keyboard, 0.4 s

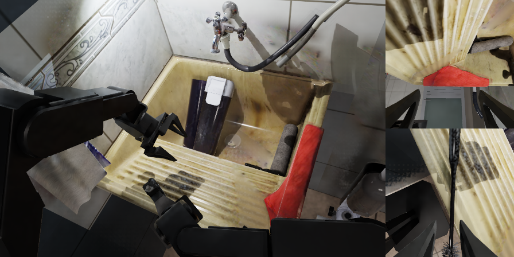R -186 660 202, -26 91 32, 78 0 63, 30. L -183 639 401, 62 75 -25, 38 -1 93, 79. Camera 986, -18 80 57, 98 21 0

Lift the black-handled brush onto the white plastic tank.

R> a4 f11 w5 x1
